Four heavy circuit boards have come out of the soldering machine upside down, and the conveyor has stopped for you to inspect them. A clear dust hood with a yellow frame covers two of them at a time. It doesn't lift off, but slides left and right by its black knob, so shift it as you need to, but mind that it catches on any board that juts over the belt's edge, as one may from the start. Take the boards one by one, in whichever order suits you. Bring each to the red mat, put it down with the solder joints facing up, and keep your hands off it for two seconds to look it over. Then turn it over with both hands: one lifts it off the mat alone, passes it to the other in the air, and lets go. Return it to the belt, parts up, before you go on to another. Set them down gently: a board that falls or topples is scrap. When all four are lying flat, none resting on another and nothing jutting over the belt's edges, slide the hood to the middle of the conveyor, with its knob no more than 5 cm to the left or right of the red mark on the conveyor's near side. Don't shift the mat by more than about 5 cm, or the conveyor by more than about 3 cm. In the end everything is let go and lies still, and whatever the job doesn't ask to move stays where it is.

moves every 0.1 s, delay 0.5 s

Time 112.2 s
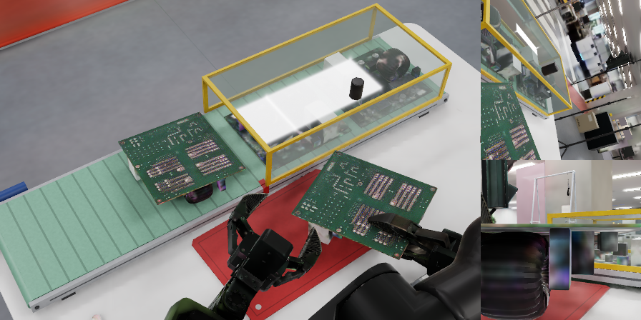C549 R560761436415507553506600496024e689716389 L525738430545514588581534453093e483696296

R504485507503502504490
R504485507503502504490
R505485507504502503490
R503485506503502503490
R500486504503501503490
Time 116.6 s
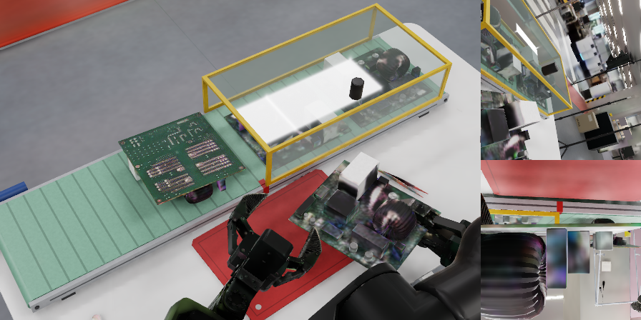C549 R568757442421503561498400502024e691714389 L525738430545514588581534453093e483696296

R498497507502501503490 L530500499491503501500
R499494503502501503490 L529499499491503501500
R500493501 L532505499487503502500
R501494501 L534500500489503501500
R501494501 L529498501492502501500
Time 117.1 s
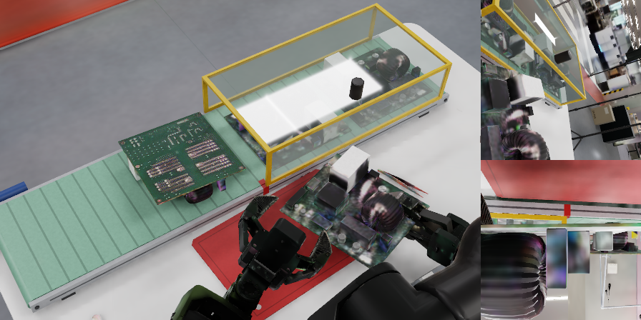C549 R565761449422503563497400501024e687717391 L532742430546526585580529448093e482695297

R501494501 L524500500493502501500
R500496500 L520499501494502500500
R500497500 L516499501495502500500
L513499501496502500500
L510499500497501500500
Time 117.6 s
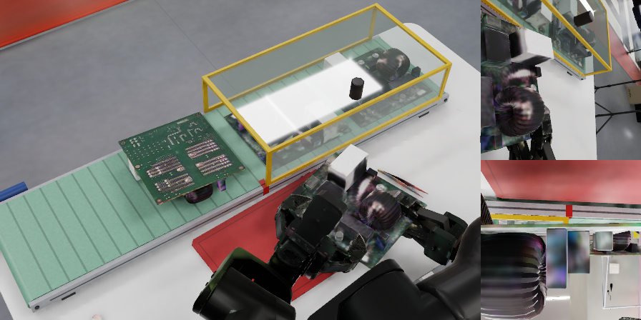C549 R564761450423502563498400501024e686718391 L546745430548545576577519440093e482699303

L509499500498501500500
L509499500498501500500
L509500500497501501500
L509499500497501501500
L507498500
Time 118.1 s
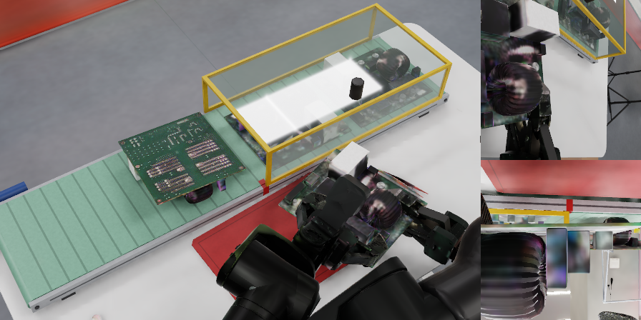C549 R564760450423500563500400500024e686718391 L554747430549553569576513436093e484705310

L503498500
hold
hold
hold
hold
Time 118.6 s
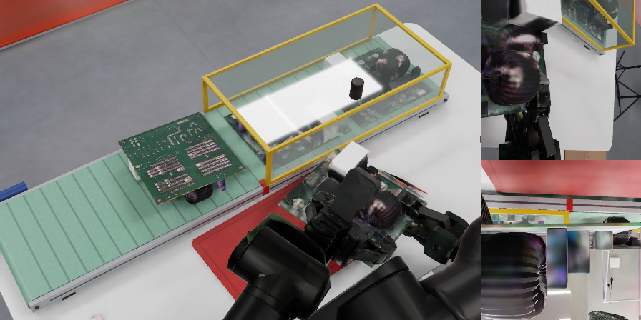C549 R564760450423500564500400500024e686718391 L558747430549557565575511434093e486708315

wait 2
L504504505500499500500
L507508510
L512514516500498499500
L512516518
L509512511
L506510510
L506510511
L508510510
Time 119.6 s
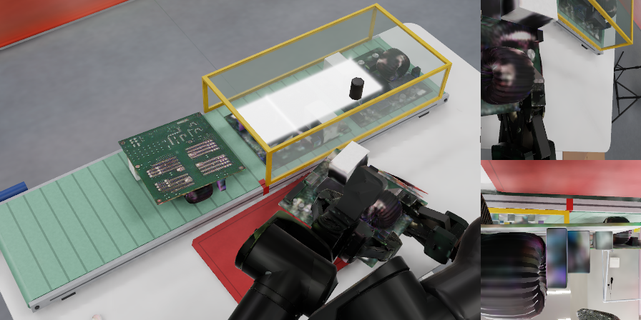C549 R564760450423500564500400500024e686718391 L561749433549557566575511435093e488711318

L506508508
L504506506
L503504505
L503504505
L504505505
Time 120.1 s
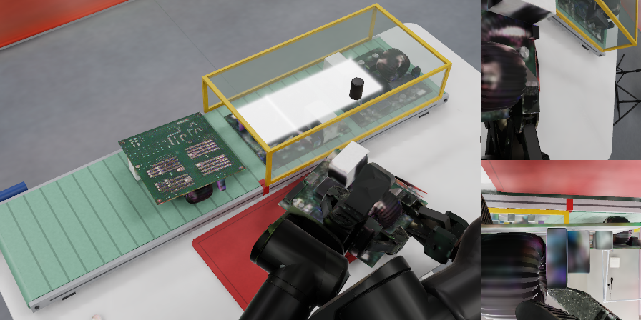C549 R564760450423500564500400500024e686718391 L565754439548557567576511436093e493716324

L504505505
L503505504
L502503503499499500460
L501501501499499500460
L500499501500500500460
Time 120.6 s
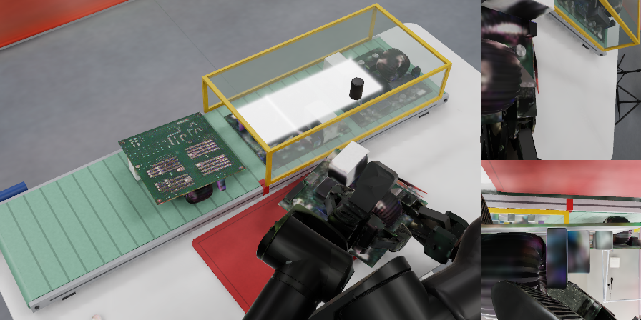C549 R564760450423500564500400500024e686718391 L567757442548557567576511436093e495718327

L499499501501500500460
L499499501501500500460
L499500501500500500460
L499500501500500500460
hold
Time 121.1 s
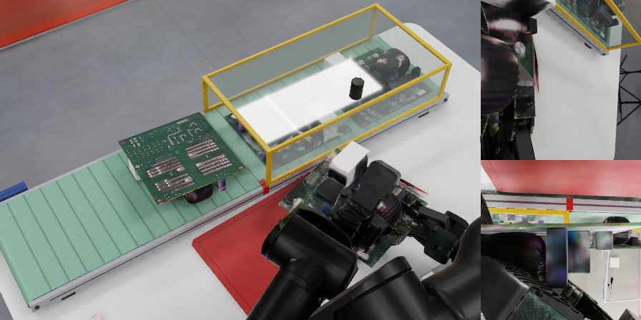C549 R564760450423500564500400500024e686718391 L568759443548557567577510436071e496719328

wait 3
R500501500500500499526
R500501500500500499526
R500501500500500500522
R501505500499500499509 L500497501
R502506500 L501495502
R502506499 L502495502
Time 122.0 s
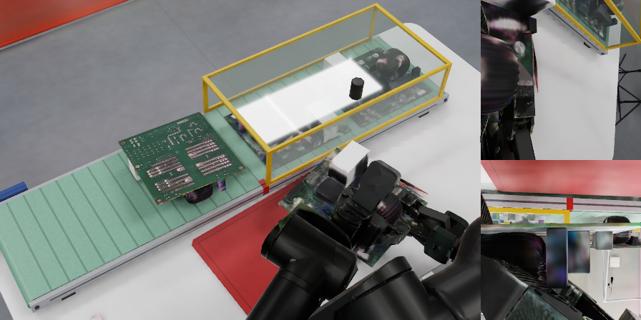C549 R564759451423500564500400500025e686718391 L569758443548557567576510436069e496719328

R501505499 L502495502
R501505499 L502495502
R503506500 L502495502
R505507501 L502496501
R511504495 L502497501
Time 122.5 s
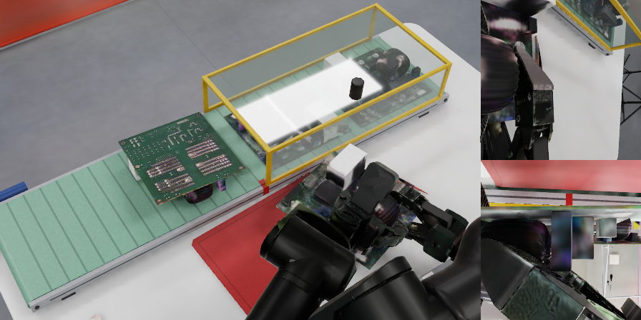C549 R564758451423499563501400499048e686718391 L568760442547558566577510437070e496719328

R518502489 L501498501
R524501482
R528500479
R529501478
R530501479498500501500
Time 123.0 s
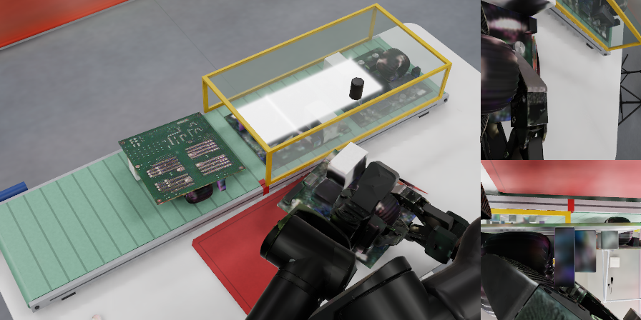C549 R565760451423500564500400499048e687717391 L568759443548558566577510436069e496719328

R531500480497500502500
R522500486
R513500495493501505500 L498497499
R509498503487502510500 L496493499500499500490
R507496507486502512500 L491486497500497501490
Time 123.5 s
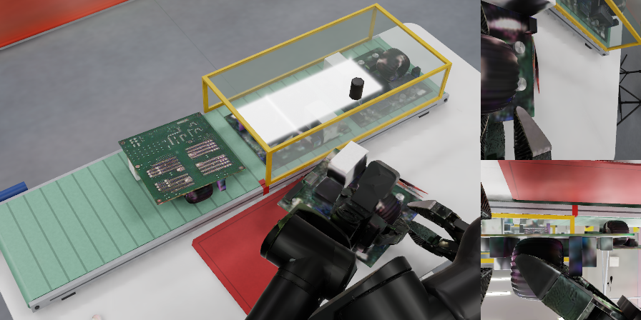C549 R579760442423499563500400500048e695711388 L568759443548557567577510436069e496719328

R506495509486502513500 L488481496500496501490
R506496509486503513500 L486474495500496500490
R506496509486503512500 L483471494500496500490
R506497509485502512500 L477472496500494501490
R506496510486502513500 L473476497500493501490
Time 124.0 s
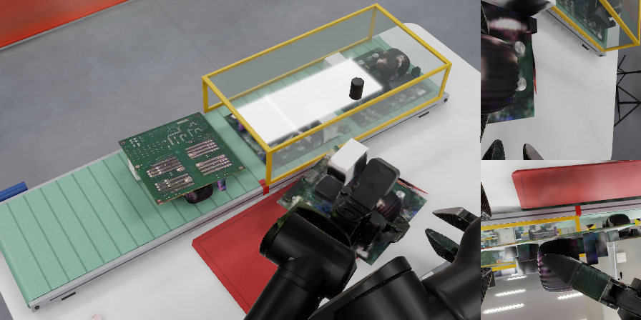C549 R588761439424501565511402514048e701704388 L567756443547557567577510437069e496719328

R506497509487502512500 L468484499500492500490
R506499508488502510500 L464491499500490500490
R504499506491502507500e502498498 L468498499499491501490
R504499505492502506500 L470501499499492500490
R505500505490502508500 L467502499499492500490
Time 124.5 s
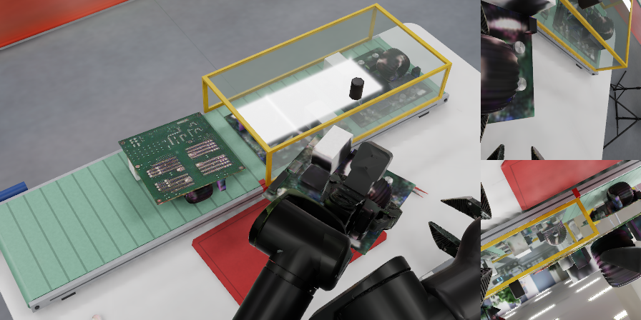C549 R591760443427502569535415539048e703701391 L559743440541557571582510444069e495718326

R505500506490501508500 L460503500499490501490
R505500506491501508500 L459503500500490501490
R504499506491502508500 L459505499499490500490
R504500506490502508500 L460505499498489500490
R504499506490501508500 L460504500499489500490
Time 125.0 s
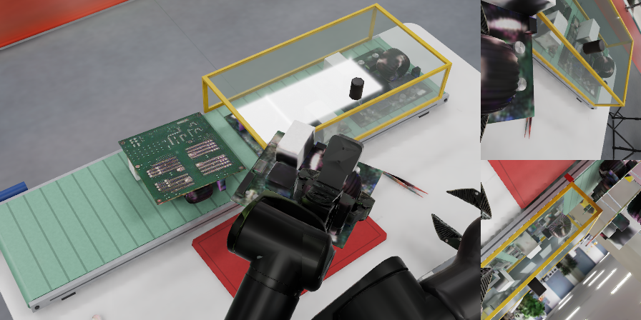C549 R593759447429504571550431553048e703699392 L544738441531557576589510456069e495718321

R504499506490501508500 L461504500499490500490
R504499506490501508500 L460504500499490500490
R502498505490500507500 L459503500499490500490
R501497504490499506500 L460504499499489500490
R499496503490498507500 L460504499499489500490
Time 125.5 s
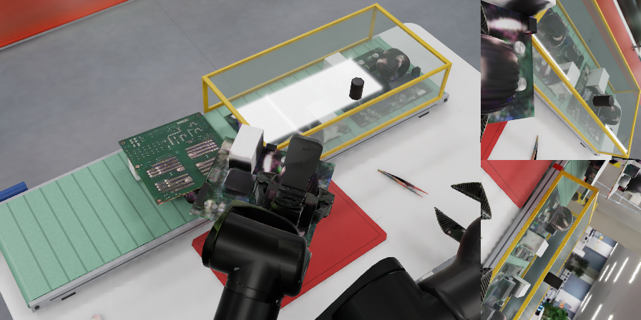C549 R596759450431506572561451563048e704698393 L525737441517557581596511472069e495717316

R498494503489497507500 L461505499498490500490e496497498
R498495504489497506500 L460505499498490500490e495496499
R497493503490496507500 L459502500499490501490
R496493502489496507500 L458500501500490501490
R497494503489497506500 L460501500500490500490
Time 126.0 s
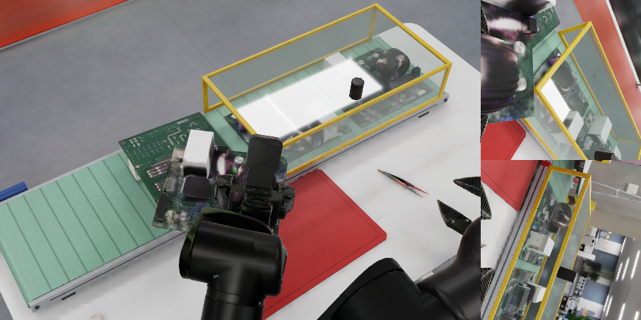C549 R597758453430511571566473570048e705696396 L506737442503556583599510490069e496718313

R496492503490497507500 L459502499499489500490
R496493503490497507500 L459501500499489500490
R497494503489497507500 L459501500499490500490
R496493502489497507500 L459501499499490500490e494496505
R496493502490496506500 L458501499499490501490e494496505
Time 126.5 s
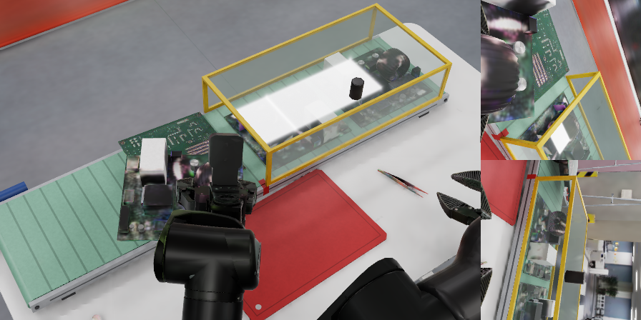C549 R596756455425517564564496577048e706691401 L488738442489557581599510506069e496718314

R496492502490496507500 L459501499500490501490
R497492503490497507500 L459500499500490501490
R497493503489497506500 L460500500499490500490
R496493503489497507500 L459499500499489500490
R496493503490497507500e500493505 L459499499500490500490
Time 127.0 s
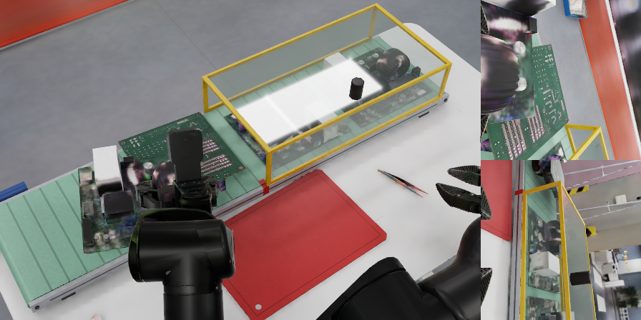C549 R595753456419519556559520578048e707687405 L469738443475557578597510524069e496718318

R496493503489496507500 L460503500500490500490e492494509
R496492503488496507500 L460506501499490500490
R497493503490497506500 L466507501499493501490
R497494502493498505500 L472514505499494501490
R497496502494498504500 L477523510499495500490
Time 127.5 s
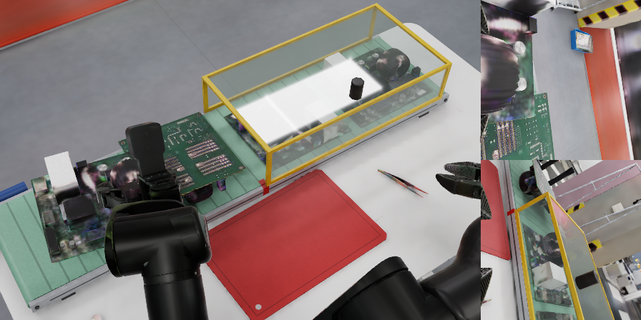C549 R593751458414519547551543575048e707682410 L450738443462557572591510540069e495718324

R497496501496498503500 L484522508499497499490
R498496501 L490525508
L489528511
L491534512
L493534510
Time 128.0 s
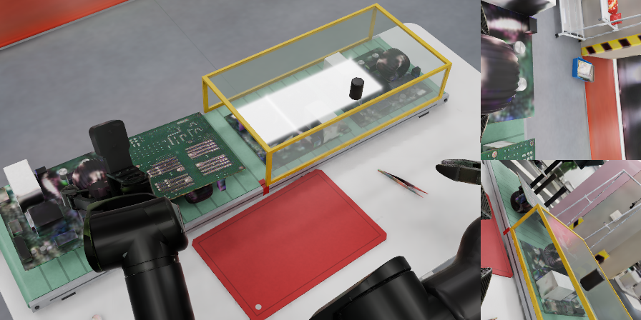C549 R592748460410518539541561568048e706678413 L433742446451556567584510553069e493716329

L493528508
L493522506
L494517504
L494514502
L495512501
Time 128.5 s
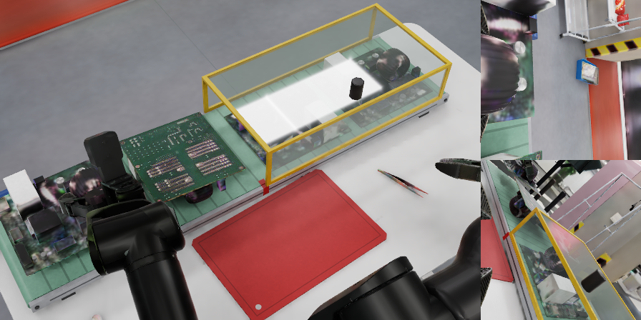C549 R592748460409517538540563567048e706678414 L429756452451557566583509554069e494717334

L495510500
L495508500
L495507499
L496505499
L496506499
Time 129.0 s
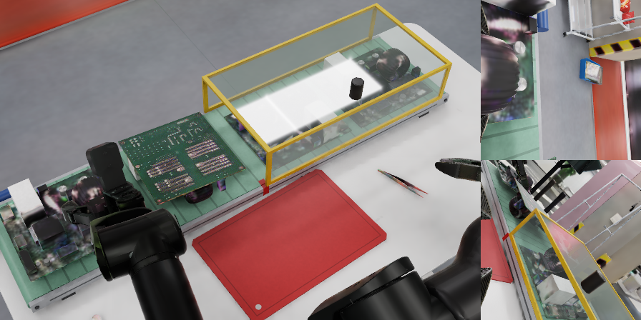C549 R592747460409517538539563567048e706678414 L427766455451557566583509554069e496717338

L496506499
L496504499
L496502498499500501515
L496499499499500501515
L497499498499500501513
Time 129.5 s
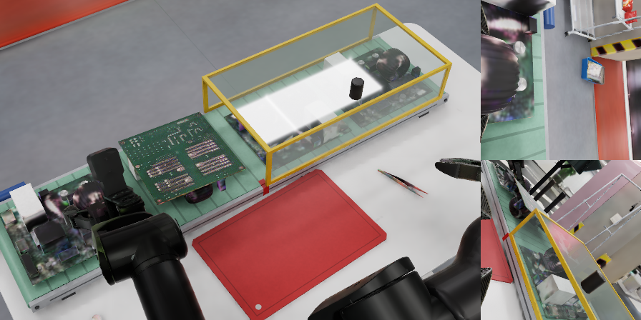C549 R592747460409517538539563567048e706678414 L427770456451557566583509554069e496718340

L501513491497500499507
L501517490496500499500
L501513493497500499500
L501507496
L501503498
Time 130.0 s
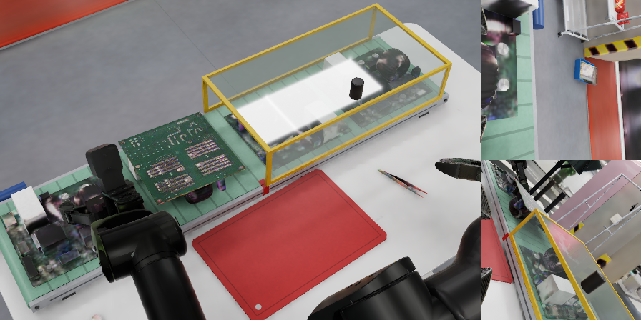C549 R592747460409517538539563567048e706678414 L426767459450554567583509555080e496717341

L501503499
hold
hold
hold
hold
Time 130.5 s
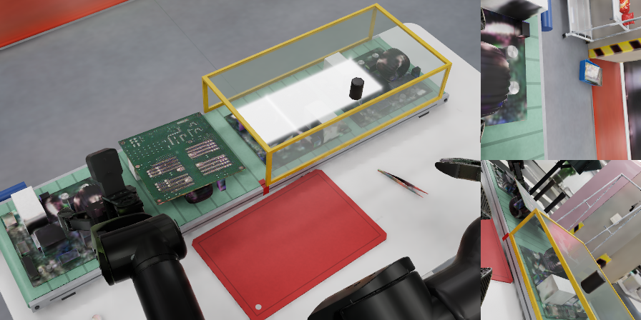C549 R592747460409517538539563567048e706678414 L426770456450557566583510555084e496717340

L501495499
L502490497
L503477493
L505468491
L509459487503500502500
L512455483504500503500
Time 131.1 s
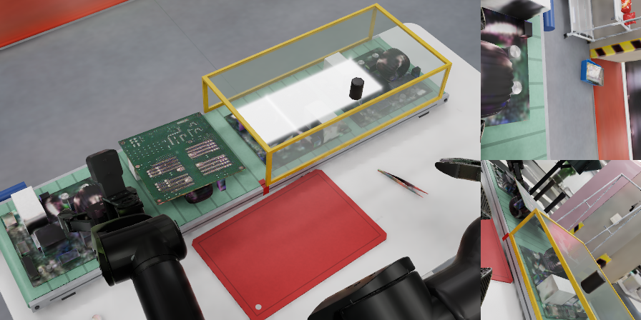C549 R592747460409517538539563567048e706678414 L426771456450557565583510554084e496717339

L516459476506500505500
L519460473509501507500
L521474471507503509500
L520481472505504510500
L515491481503504507500
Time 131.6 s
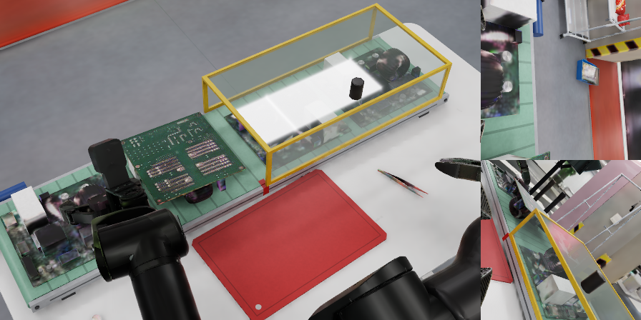C549 R592747460409517538539563567048e706678414 L430757451450556566583510555084e495718332

L515495482501506509500
L517496477500509514500
L521500474499512515500
L522504474498512515500
L521503474498511516500
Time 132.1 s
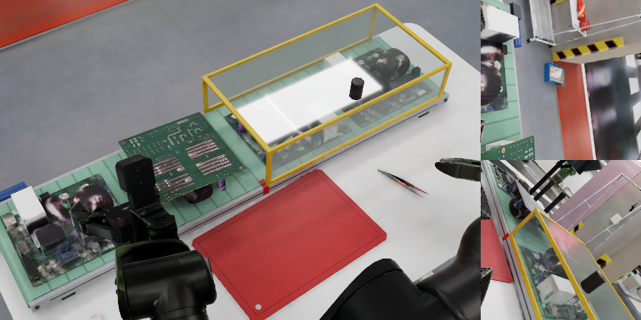C549 R592747460409517538539563567048e706678414 L439742439447540574584515552084e499719311

L521504475498512515500
L518505480498512515500
L513507484498511515500e501486483
L509510492498511515493e498492493
L504511498498511516493
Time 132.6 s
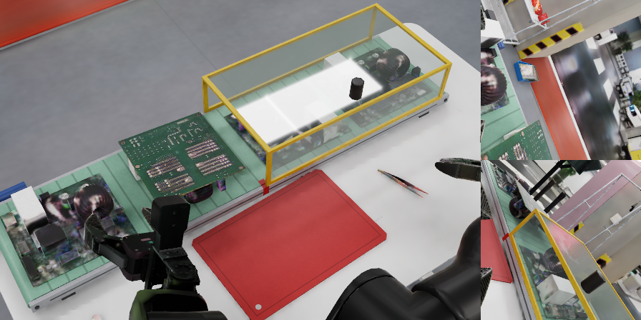C549 R592747460409517538539563567048e706678414 L448740428452526584585537537084e500711291

L503511504498511516489
L502511506498511515492
L501510507499511515490
L501510507499511516493
L500510507499511516490
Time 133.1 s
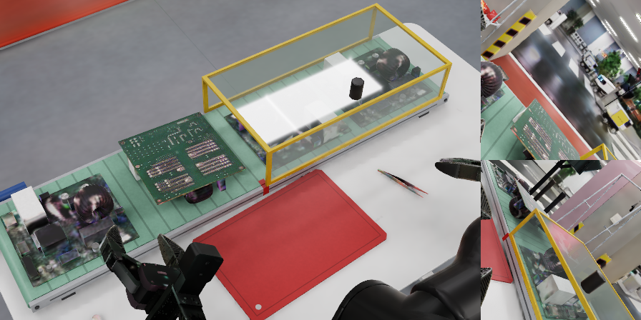C549 R592747460409517538539563567048e706678414 L456741421466516593576562518082e500703282

L500508508499511516493
L499508508499511516490
L500507508500511516493
L499508508500510516490
L500508508499510515493
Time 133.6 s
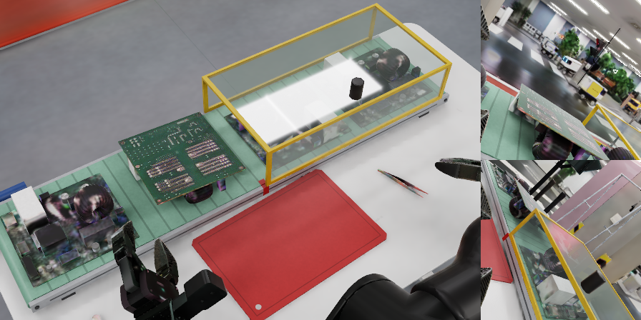C549 R592747460409517538539563567048e706678414 L459747424483510598557582501067e494703288

L501507510499510515490
L501507512500510514493
L500505513501507509493
L499504513501504505500
L500503511500502504500
